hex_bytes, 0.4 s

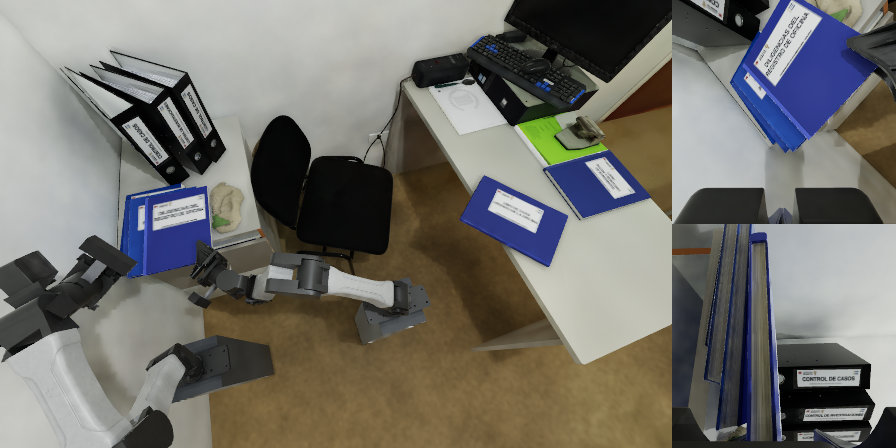R -415 846 320, -84 -4 54, 5 -100 0, 48. L -547 653 157, -23 77 59, 71 55 -44, 0. Camera 906, 0 91 42, 100 0 0

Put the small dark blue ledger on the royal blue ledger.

8008087FF8008008085AD800800800800800800FFF
